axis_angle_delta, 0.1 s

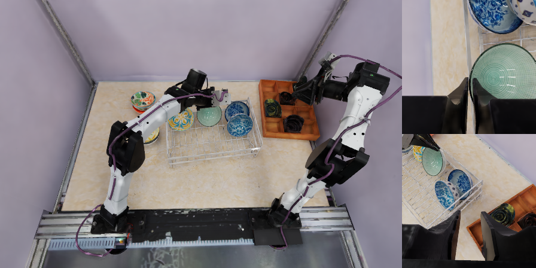R 383 -364 338, 59 74 -32, 78 -63 -2, 30. L 462 -65 183, 40 -67 -63, -85 -2 -52, 4. Camera -137 7 924, 51 -3 -86, -3 -100 2

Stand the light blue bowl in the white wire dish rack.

right rotation: 0.37 0.80 0.46 0.1; gripper: 3.0
left position: -0.2 -0.3 1.1; rotation: -0.60 -0.59 -0.53 1.7; gripper: 0.0
